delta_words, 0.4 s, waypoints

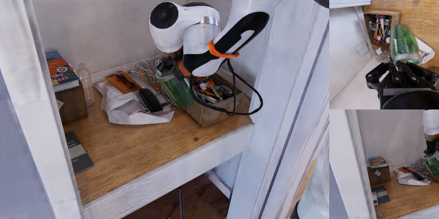R 41 489 905, 12 74 66, -73 52 -45, 14. Camera 756, 0 60 80, 100 0 0

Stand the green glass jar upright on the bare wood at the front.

R left 20 down 53 near 102 tipnear 1 cw 20 tipleft 27 close 14
